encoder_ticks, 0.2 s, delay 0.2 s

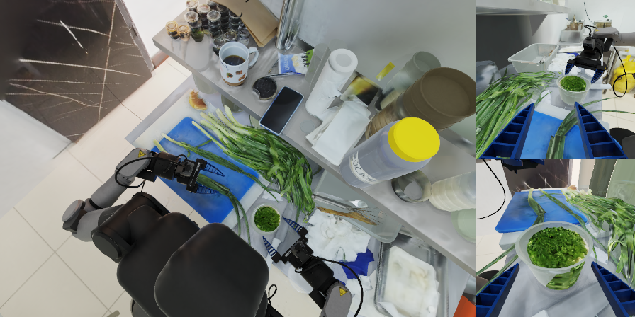R joints 12 -41 -1 -112 69 -70 2, 244 -111 67, 16 94 -29, 99 -17 0, 102. L joints 30 40 22 -131 -57 -66 -11, 233 155 177, 37 -91 -17, -93 -37 0, 57. Camera 139 -13 1014, 24 19 -95, 63 -78 0
2181,1577,2042,770,2833,1252,2076,102,2395,2506,2301,555,1403,1299,1924,57

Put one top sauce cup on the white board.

2203,1524,2018,766,2774,1251,2059,102,2425,2525,2373,539,1432,1292,1896,56
